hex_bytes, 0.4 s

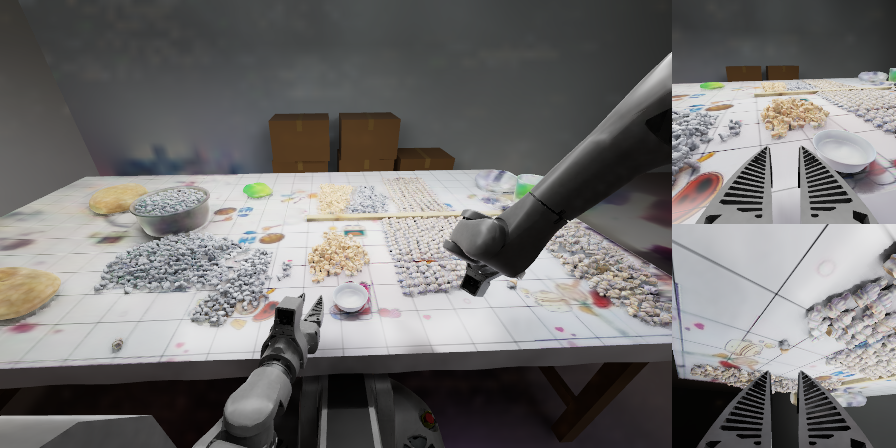R 457 471 554, 65 61 45, -58 1 82, 34. L -65 519 499, 16 28 95, 99 0 -17, 36. Base. Camera 561, 0 51 86, 100 0 0

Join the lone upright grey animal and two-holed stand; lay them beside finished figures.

7CA81C7BE7F67FC806B30800800800800800800B08800800800
